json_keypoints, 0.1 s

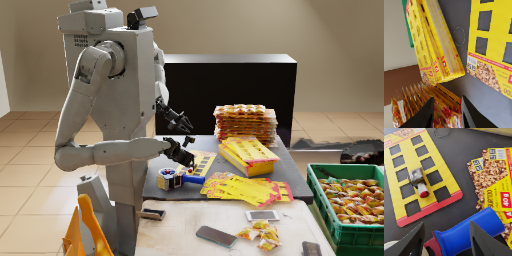R 359 -41 118, 19 74 -65, 93 -35 -13, 48. L 249 288 158, 84 2 -54, -53 -2 -84, 29. Camera 943 -1667 922, -31 89 -34, 94 33 0
{"right": {"points": [336.4, -129.6, 195.9, 327.6, -28.7, 123.0, 391.0, -52.9, 114.0]}, "left": {"points": [147.3, 285.3, 221.9, 235.5, 287.7, 136.9, 261.7, 288.6, 178.4]}}

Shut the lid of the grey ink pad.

{"right": {"points": [335.2, -195.7, 194.2, 339.7, -96.0, 121.5, 390.0, -123.5, 110.4]}, "left": {"points": [147.5, 285.5, 221.8, 235.4, 287.8, 136.3, 262.3, 288.8, 178.9]}}
